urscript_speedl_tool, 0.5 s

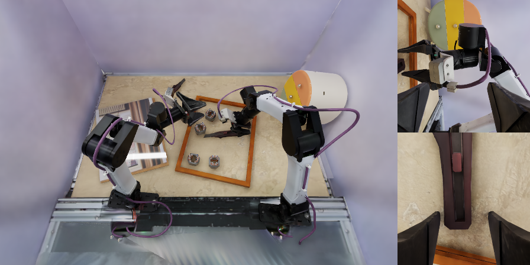R 193 831 476, -42 90 -4, -11 -1 99, 58. L 14 666 480, 82 2 57, 6 -100 -4, 72. Camera 856, 0 88 48, 100 0 0

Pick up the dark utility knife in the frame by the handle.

speedl(in_tool([-0.001, -0.002, 0.000, 0.01, 0.00, 0.00]), a=5) # right
rq_move(83) # right
speedl(in_tool([0.000, 0.000, 0.000, 0.00, 0.00, 0.00]), a=5) # left
rq_move(43) # left
